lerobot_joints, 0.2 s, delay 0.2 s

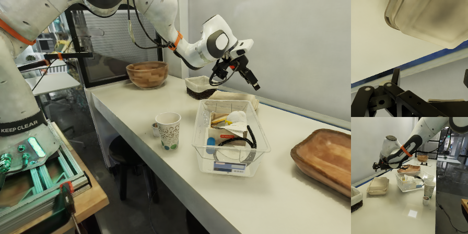R joints -15 54 -9 -75 -24 163 44, 814 -325 138, 47 -40 -79, 66 75 2, 88. Camera 28 -699 410, 57 68 -46, 75 -66 -5
{"j1.pos": -14.6, "j2.pos": 54.1, "j3.pos": -9.4, "j4.pos": -75.4, "j5.pos": -23.8, "j6.pos": 163.4, "j7.pos": 44.3, "grip.pos": 100}

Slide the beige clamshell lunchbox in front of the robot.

{"j1.pos": -13.6, "j2.pos": 62.1, "j3.pos": -12.0, "j4.pos": -66.6, "j5.pos": -23.4, "j6.pos": 166.9, "j7.pos": 49.5, "grip.pos": 100}
